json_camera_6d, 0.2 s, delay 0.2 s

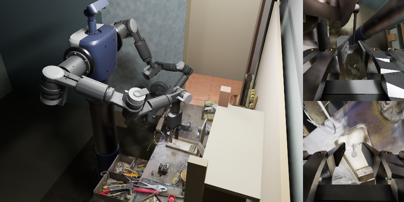R 132 224 1654, 0 82 57, 76 -37 53, 42. L 57 71 1886, -57 79 22, -80 -60 9, 25. Camera 1161, 0 -83 -56
{"right": {"position": [0.132, 0.224, 1.654], "rotation": [-0.644, -0.439, 0.627, 0.765, -0.366, 0.530], "gripper": 0.042}, "left": {"position": [0.057, 0.071, 1.886], "rotation": [-0.204, 0.128, -0.971, -0.797, -0.597, 0.089], "gripper": 0.025}}

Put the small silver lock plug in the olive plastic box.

{"right": {"position": [0.133, 0.212, 1.645], "rotation": [-0.641, -0.443, 0.627, 0.768, -0.369, 0.524], "gripper": 0.046}, "left": {"position": [0.056, 0.071, 1.886], "rotation": [-0.204, 0.128, -0.971, -0.797, -0.598, 0.089], "gripper": 0.026}}
